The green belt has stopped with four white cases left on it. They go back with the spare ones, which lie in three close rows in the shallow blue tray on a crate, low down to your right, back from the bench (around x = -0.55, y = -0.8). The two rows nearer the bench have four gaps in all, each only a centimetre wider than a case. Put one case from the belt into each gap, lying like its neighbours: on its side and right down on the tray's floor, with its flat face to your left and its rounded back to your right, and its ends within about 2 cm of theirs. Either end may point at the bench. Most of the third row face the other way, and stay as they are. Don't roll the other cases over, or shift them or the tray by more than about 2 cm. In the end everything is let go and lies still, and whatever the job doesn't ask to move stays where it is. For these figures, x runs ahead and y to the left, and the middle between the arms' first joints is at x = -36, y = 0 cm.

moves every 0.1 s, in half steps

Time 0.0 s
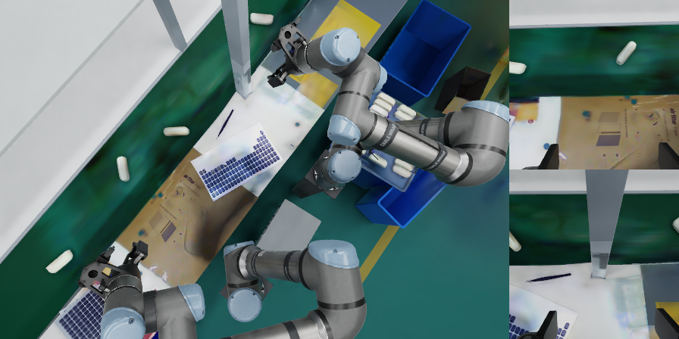C581 R518712363462587530561499580088 L409710220461587531562500579088

R500512517500498500484
R500522537499496498484
R500546574499490496484
R501568609498486494490
R501590643497482492495
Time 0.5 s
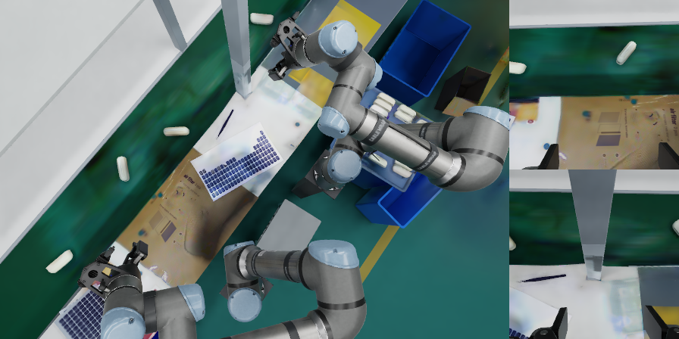C581 R518716371462588529558498582071 L409710220461587531562500579088

R503606669497480492500
R505618688497478492500
R507624698497476492500
R507626704497476492500
R506626707497474492500
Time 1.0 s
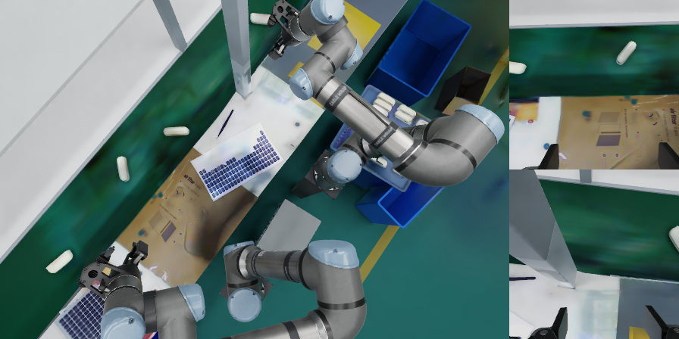C581 R518733398463590523548497588071 L409710220461587531562500579088

R506626707497474492500
R506628707497474492500
R507630704498474494500
R507630704496474495500
R507632704496474495500
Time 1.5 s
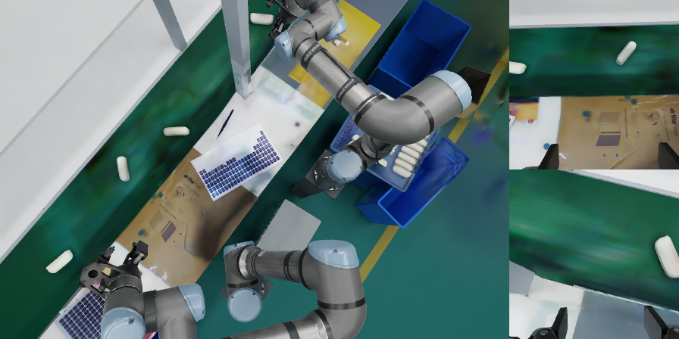C581 R518752429464592516535497593071 L409710220461587531562500579088

R505634702496474495500
R505636702496474495500
R504638701496474495500
R505642695496474495500
R504646691496474495500
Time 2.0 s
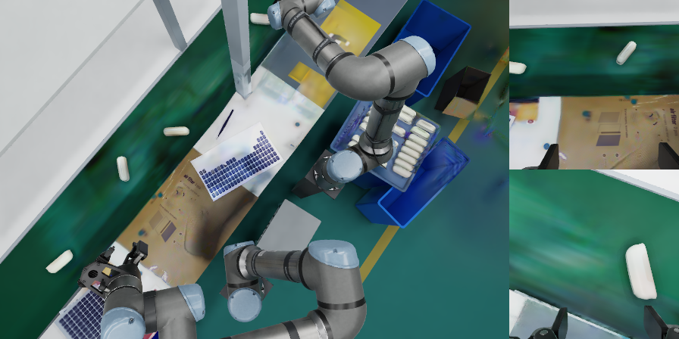C581 R519770456465593510524498597071 L409710220461587531562500579088

R504644666496476495500
R504642644496478495500
R504624599496482498500
R504608562496486498500
R502576533497490500500
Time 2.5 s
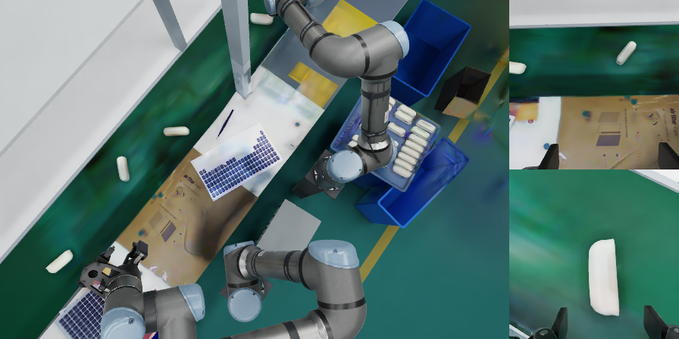C581 R519791478466594504512500599072 L409710220461587531562500579088

R502550516
R500528507
R501514504
R500508503
R500504503
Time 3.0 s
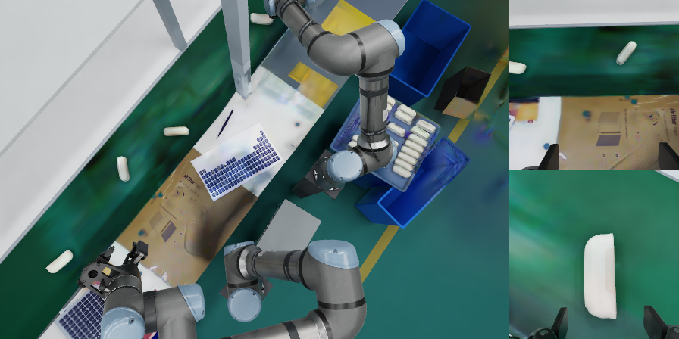C581 R519796479466594503510501600072 L409710220461587531562500579088

hold
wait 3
R496512495
R494528492
R486552491
R479574488
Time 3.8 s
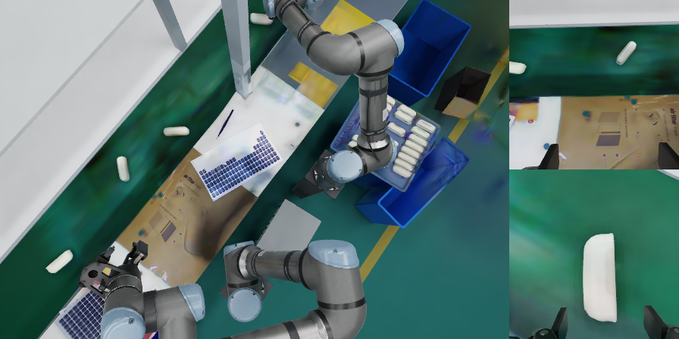C581 R519799479466594503510500600072 L409710220461587531562500579088

R477578492
R476576495
R478566497
R482556499
R486540498
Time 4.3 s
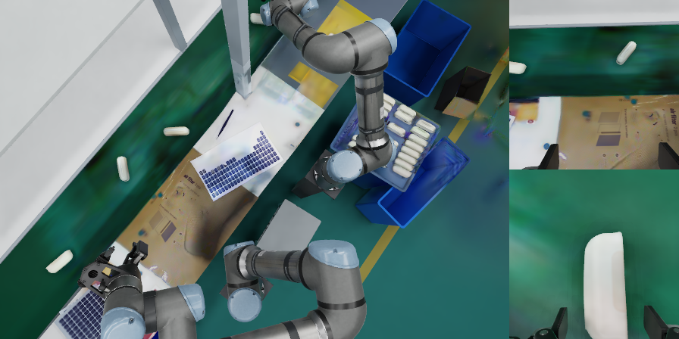C581 R515809479466594503510500600072 L409710220461587531562500579088

R493526498
R496516498500500500460
R498510497500500500460
R499506496500500500460
R499504496
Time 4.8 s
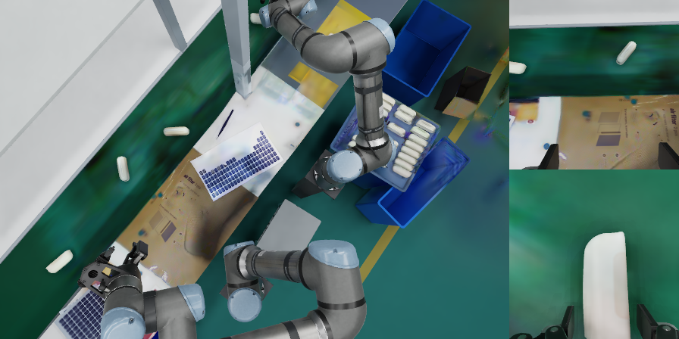C581 R515811479466594503510500600052 L409710220461587531562500579088

R500504497499500498460
R500502497499500498460
R502502499499500498461
R500502497499500498461
R502502499500500500461
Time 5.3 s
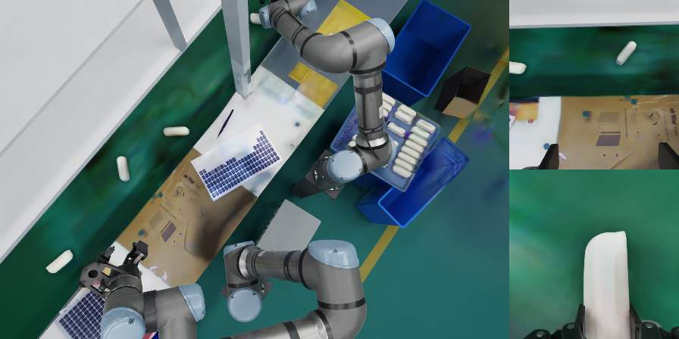C581 R515811479466594503510500600039 L409710220461587531562500579088

R502500499
R502500499
hold
hold
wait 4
R502478499 L496506518496508501484
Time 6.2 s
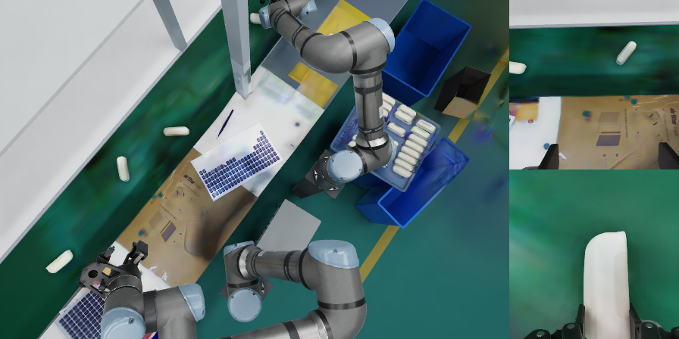C581 R514811479466594504510500600039 L409710220461587531562500579088

R502456499 L492514536490516503484
R513414490496508498490 L482528573481532504484
R525372487494516499490 L474540606473546507490
R570362461488540497490 L466556642466564508494
R613368434479560495490 L460564669460576510500
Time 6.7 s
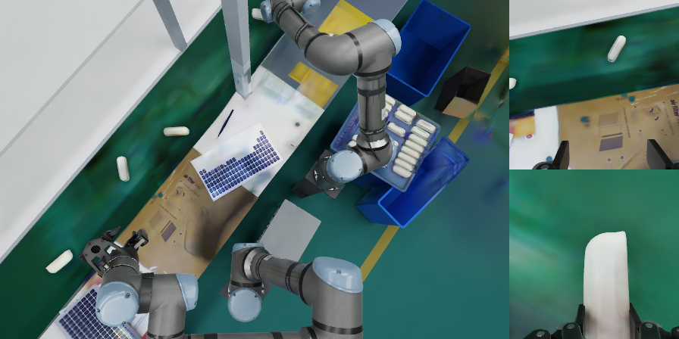C581 R518800476467594503517503599039 L406715231464589528575509566072

R654392409474578495490 L461578686457586509500
R679416392471590494490 L465588695456590510500
R694436382471596494490 L472602697456594508500
R702450376471598494490 L479610697456596508500
R705462373471600494490 L485620692458598506500
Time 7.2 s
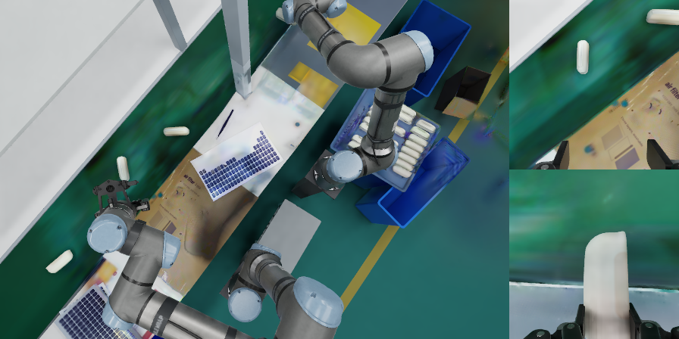C581 R544788461471596503558515580039 L400728260473594522595523521072

R708470371471600494490 L491626690459598505500
R708478371471602494490 L495634685462600503500
R707482369472602493490 L500638682464600502500
R707490369472602493490 L503642679466600501500
R706496368475602493490 L508646676467602499500
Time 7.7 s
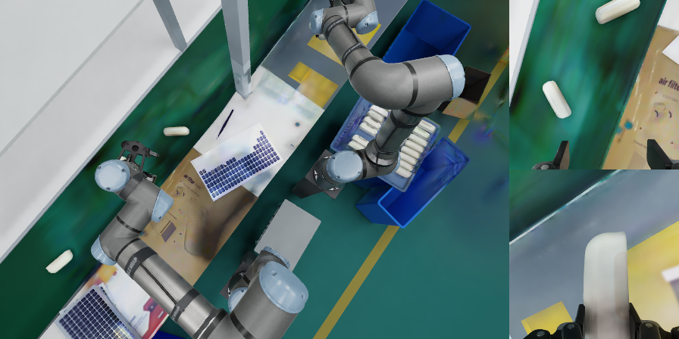C581 R575785442476597502591522536039 L400748287481597515591523467072

R705506366477602492490 L510648672470602497500
R703514365477602492490 L512652670471602494500
R701526364480602493490 L515654668472602493500
R699536363480604493490 L515654665474602492500
R694552362481604491490 L517656664476602491500
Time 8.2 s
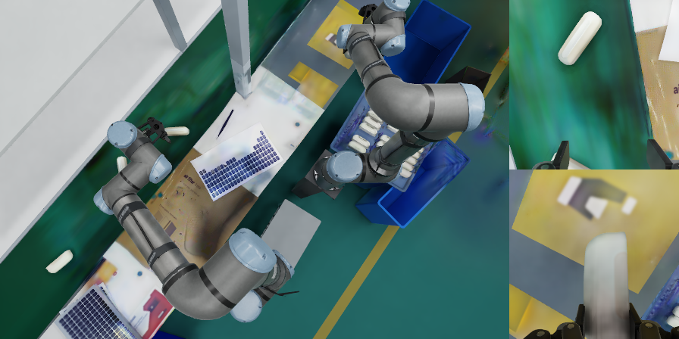C581 R606789422481598501597519482039 L401770312490599508561512422072

R688566361481604491490 L517654661479602488500
R677586362482604493490 L517644647482594489500
R669602362484604492490 L515632635484586489500
R655622366485604493490 L514608609488570491500
R643640370487604492490 L511586589491556492500
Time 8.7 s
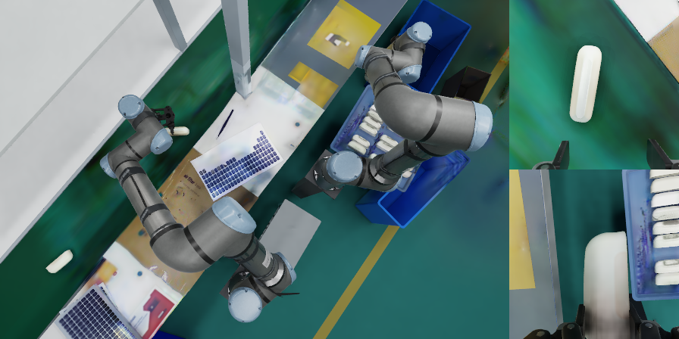C581 R632802401486599501574511433039 L403790334498600501520502402072

R623662374487604492490 L508558558495538494500
R610676379488604491490 L505536536496524495500
R596688384488604491490 L504520519498512497500
R587694389488604491490 L503512510499506498500
R580700393491604492490 L501506504
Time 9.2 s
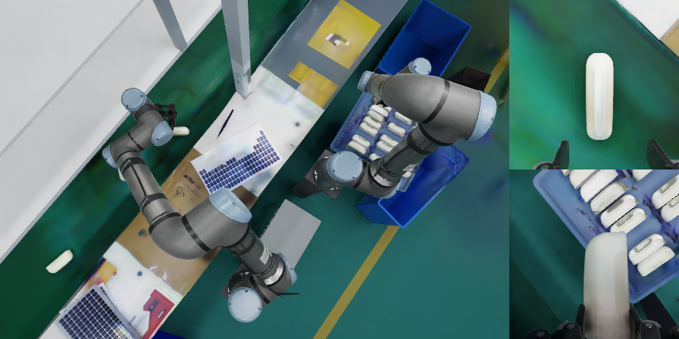C581 R649829383491600501529504404039 L404795339500600500507500400072

R577704399491604492490 L501504502
R570710406493604490490
R565714412494604492490
R550706433496598491490
R536694451497590492490
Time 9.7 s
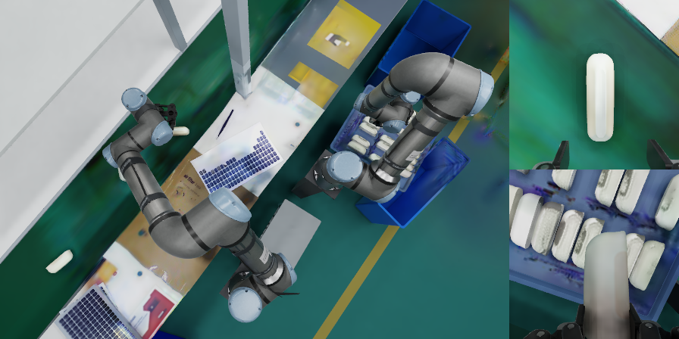C581 R659861370496600500476499403039 L404796339500600500506500400072

R523662471498574494490
R514632485498560494490
R507590492499540496490
R505554496500524497490
R503530500500512497490
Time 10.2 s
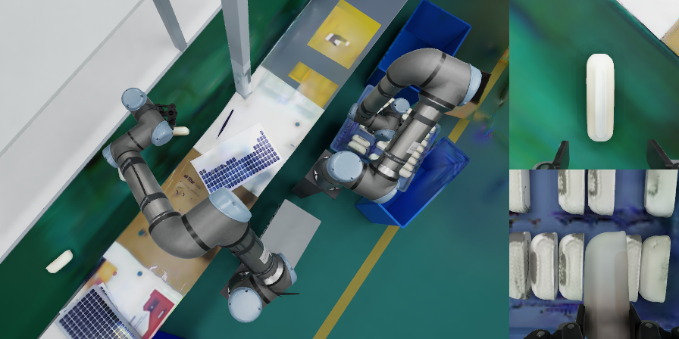C581 R660879367499600500449499414039 L404796339500600500506500400072

R502514503502506499490
R502506503
R502502503
R502500503
hold
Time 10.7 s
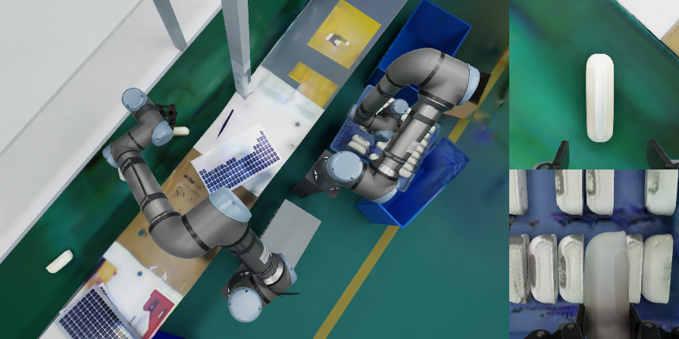C581 R661880367499600501447500415039 L404796339500600500506500400072

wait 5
R498516501 L504516505
R500532503 L509530508
R499558506 L513556510
R498580507499500498490 L516582511
R496584505 L513588508
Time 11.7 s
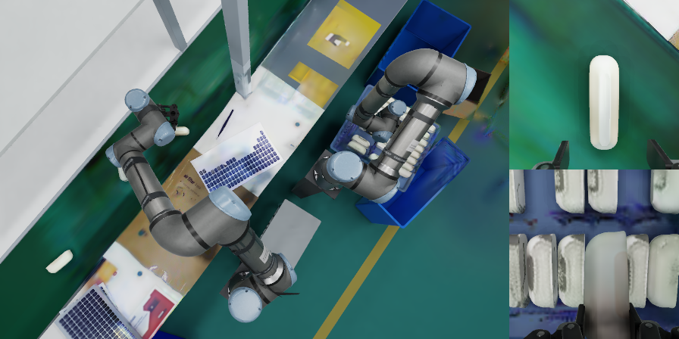C581 R661886368499600501447500415039 L405801340500600500506500400072

R498582504 L508588504
R498574501 L506576501
R498566501 L503566500
R497562500 L503548500
R499558498 L503532500
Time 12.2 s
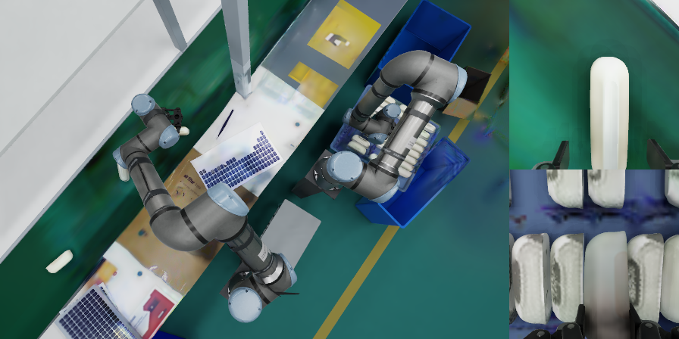C581 R661897368500600500447500415039 L405810341500600500506500400072

R499552498 L503522500500502500460
R499546498 L503514500500502500460
R499534498 L502510499500502500460
R500522500 L502504499
R500512500500502500514 L502502499500500500460
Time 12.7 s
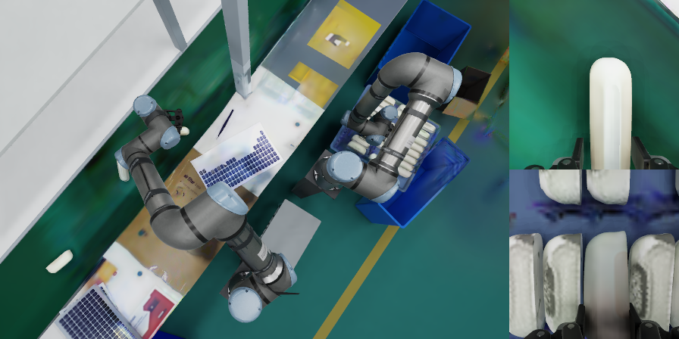C581 R660903368500600500447500415039 L406813341500600500506500400041

R500506500500502500513 L502498499500500500460
R500504500500500500513 L500498500500500500466
R499504498500500500513 L500498500500500500466
R499502498500500500513 L500498500500500500466
hold
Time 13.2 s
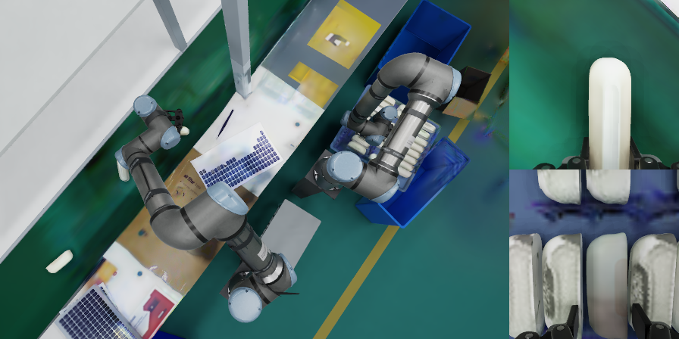C581 R661903368500600500447500415052 L406813341500600500506500400034

hold
hold
hold
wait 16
R500478500500500500512 L502476499
R500454500500500500512 L502452499
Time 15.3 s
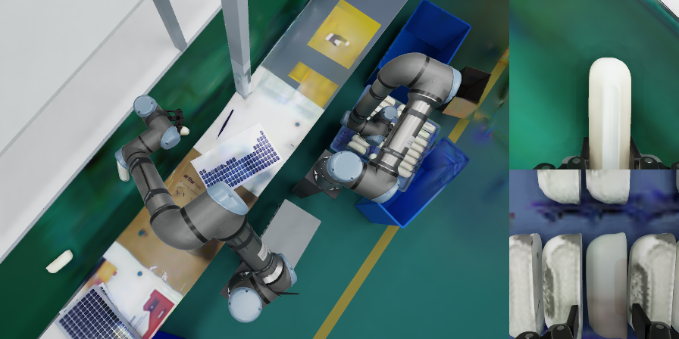C581 R660902368500600500447500415052 L406813341500600500505500400034

R496406501498490501512 L513408498505502496490
R492366499498482504512 L522364499512506493490
R471326501498458507500 L571348492529518486490
R453300500497438512500 L615346484543528478490
R428286501497420517500 L663370474557536473490
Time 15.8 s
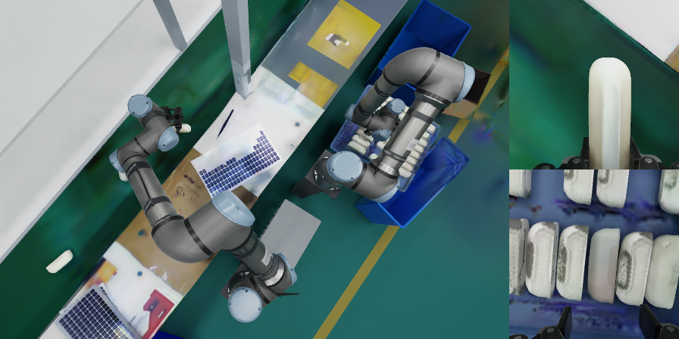C581 R658882369497600499460498408064 L413796340506599509499509400034

R413280500499410518500 L696392469566540471490
R398280500500404520500 L717414471571542472490
R388280500501402522500 L730428472575542474490
R381282501502400523500 L738440479578540477490
R376284500505400524500 L741446483579540479490
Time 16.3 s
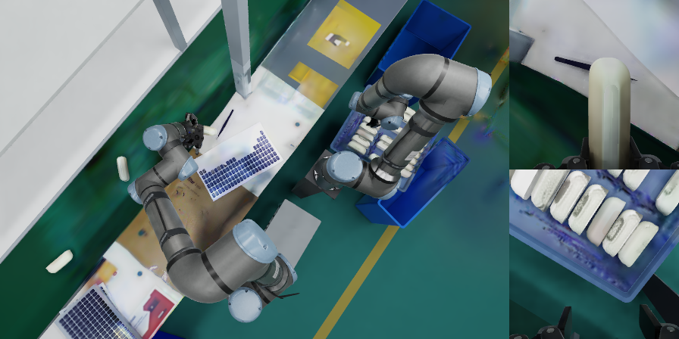C581 R643848370488599495509496400064 L445785336525588541483545412034

R370288499506400525500 L743450499581538482490
R366290497509400526500 L744454511583536484490
R358296493512402526500 L725460522578532487490
R350302489513402528500 L707464531572528489490
R340310482516402528500 L667472528558522492490
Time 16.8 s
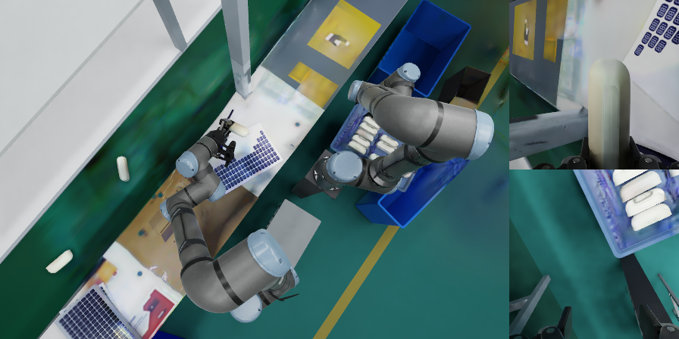C581 R623817370478597491557505418064 L480779339541563566475577442034

R332318478517402530500 L635478525548516494490
R320330469520404530500 L589484516532510496490
R313340462521404532500 L554490510520506497490
R304354453524406532500 L529494506510502497490
R298366448525406531500 L514496502
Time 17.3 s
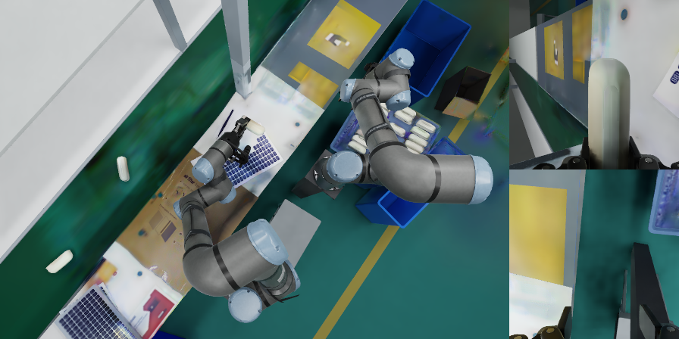C581 R596792366468594487587524457064 L493777341546551573474586457034

R292380440527406533500 L506496501
R287392434529406533500 L503496500
R283408424531408535500
R281420418531408535500
R277432414533410535500
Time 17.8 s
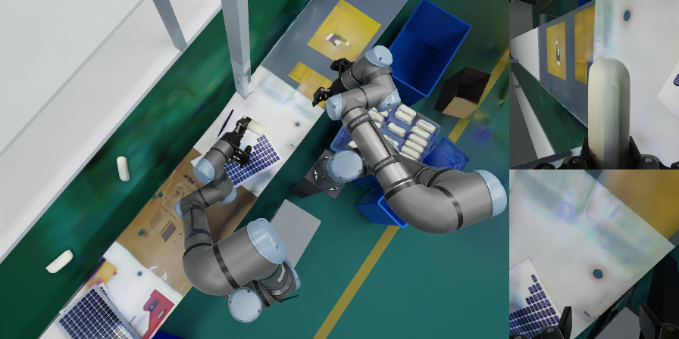C581 R563776357459590484590542506064 L494777342546550574474587457034

R275440410535410537500
R273446409537412537500
R274450406539412539500
R290456411536420535500
R304460416535426534500
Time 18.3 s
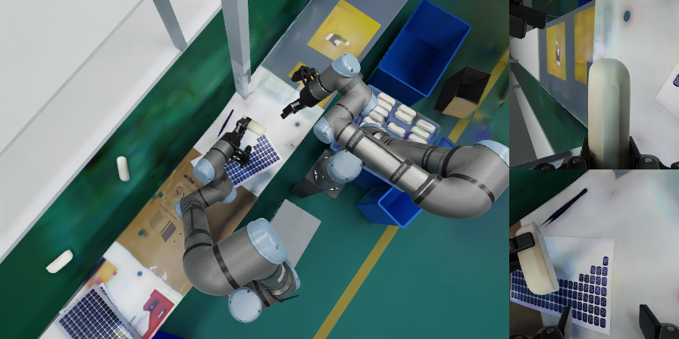C581 R529768344451585481568551553064 L494777341546550573474587457034

R339468430530440527500
R371476443524452522500
R414484461516468515500
R448492476510480510500
R472496489506490505500
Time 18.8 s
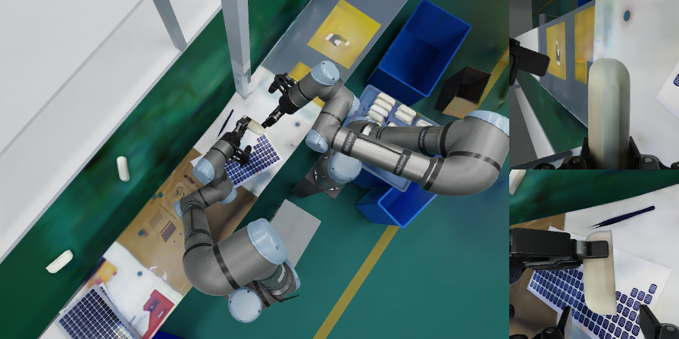C581 R512764336446581478547550572064 L494777342546550573474587457034

R486500495
R493502498
R497502500
hold
hold
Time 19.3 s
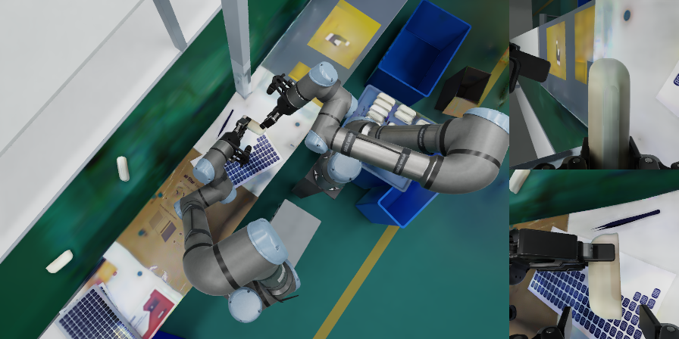C581 R510764336446581479546550574064 L494777342546550574474587457034

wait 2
R491520494
R480538490
R467558485
R456570480
R457568482
R463560483
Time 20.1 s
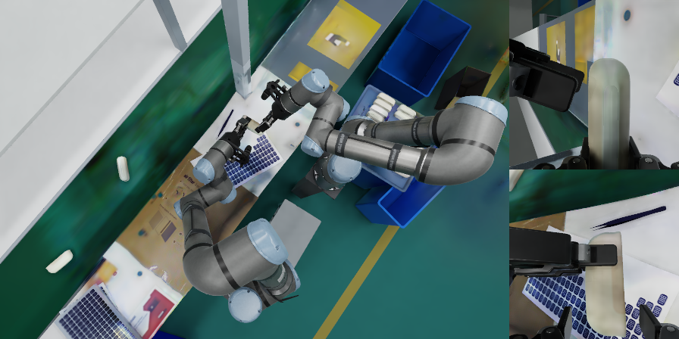C581 R505772334446581479546550573064 L494777342546550574474587457034

R473542487
R484526492
R491514494500498500460
R495506496500498500460
R497502500500498500460
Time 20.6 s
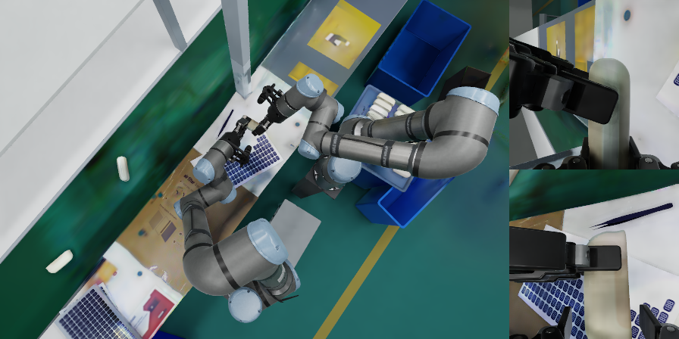C581 R503776333446581478546550574058 L494777342546550574474587457034

hold
R500498500500500500460
R500498500500500500462
R500496500500500500462
R500498500500500500462
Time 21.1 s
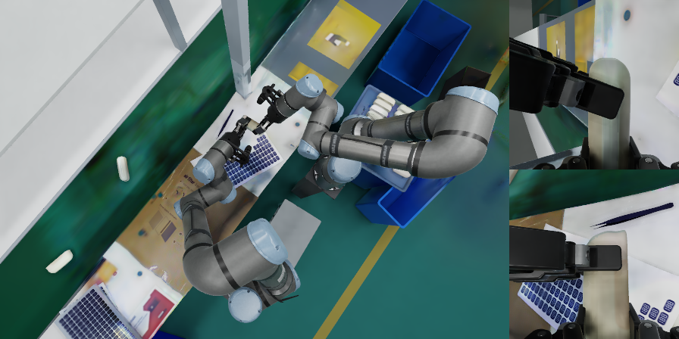C581 R503777333446582478546550574038 L494777342546550574474587457034

hold
hold
hold
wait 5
L498500501501500502530
L498500501501500502530
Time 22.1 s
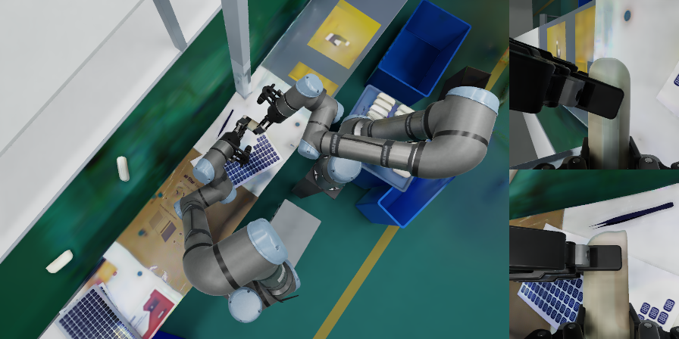C581 R503776333447582478546550574038 L494777342546550574474587458034

L498500501500500500530
L500502500500500500530
L500502500500500500527
L500500500500500500512
hold
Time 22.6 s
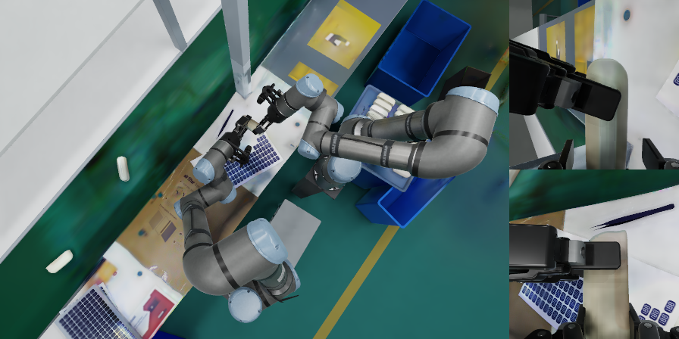C581 R503776333446581478546550574038 L494777342546550574474587458064

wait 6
L491488484500500500508
L480478470500500500508
R520500507496508498490 L452464441498502501508
R542502516492514493490 L425452419498502504508
R587504533485528486490 L381456409492506516500
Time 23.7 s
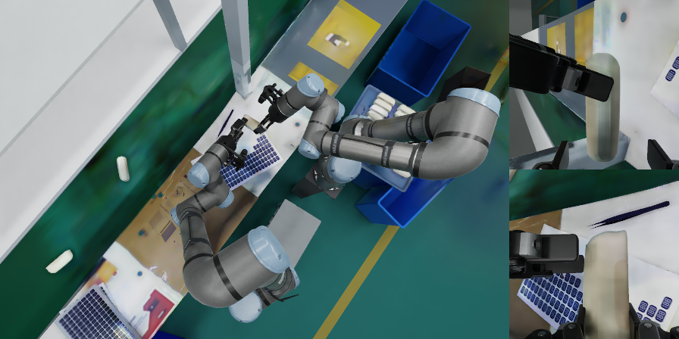C581 R505777333447582479548550572038 L488773336546550573473586457072

R623506548479540481490 L343466409486510528500
R662510562472554476490 L312482417480516537500
R689512571467564472490 L293494425478518544500
R709512577466570471490 L282504434474522546500
R718510580466574471490 L276510439473524547500
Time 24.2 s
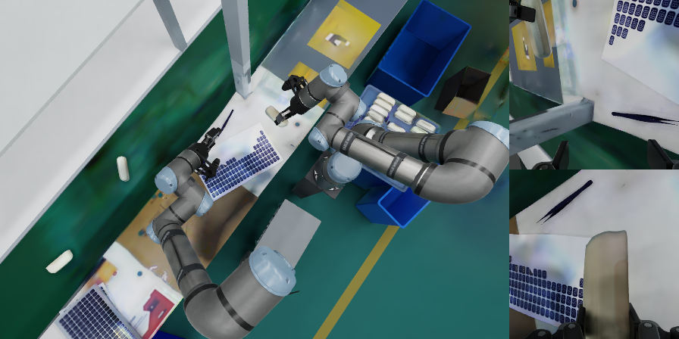C581 R529779343452586481572551548038 L461771325540565564454575452072

R723512579466578471490 L272516447472526546500
R727516578466578471490 L270518451472528546500
R729524572469580471490 L268524455469530545500
R732534568469580471490 L267528458468530544500
R732544558471582471490 L267530461466532542500
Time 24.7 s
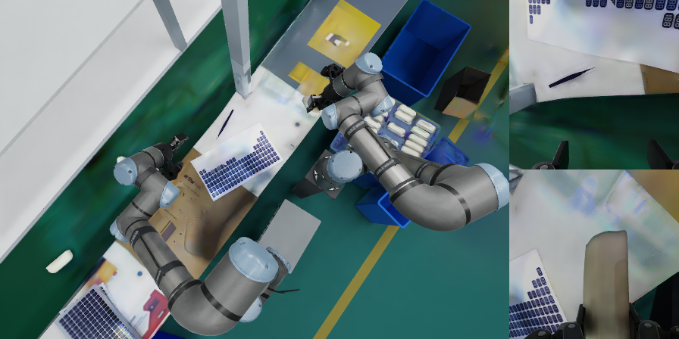C581 R563782355459590484590542506038 L426773318530582548431554451072

R731554550471582471490 L265532462465532541500
R730566539474582472490 L267534464467532539500
R730578532474584472490 L267536464466534538500
R726590520475584473490 L267540464465534536500
R723600512478584474490 L267544464463534535500
